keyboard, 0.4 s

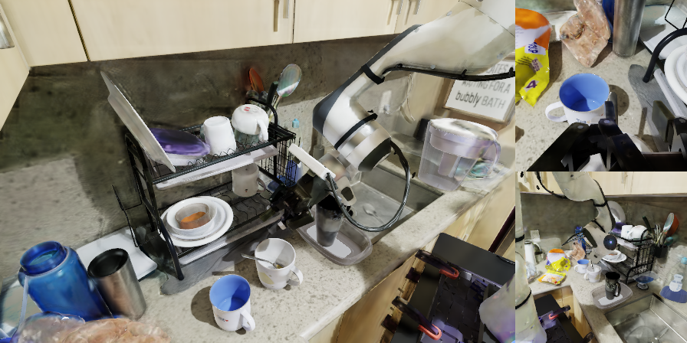R 21 432 477, -79 52 -33, -39 0 92, 42. Camera 791, -1 52 86, 100 1 0

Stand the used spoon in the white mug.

esc
